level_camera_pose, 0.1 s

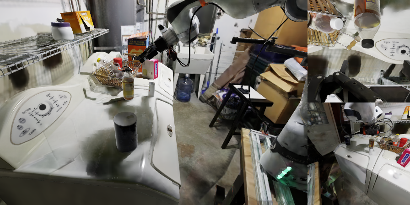R -65 225 820, -80 60 -7, 10 1 -100, 84. Camera 468, 3 52 86, 100 -5 0
R484556455420560493510501400084

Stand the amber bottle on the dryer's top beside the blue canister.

R484557455420560493510501400084
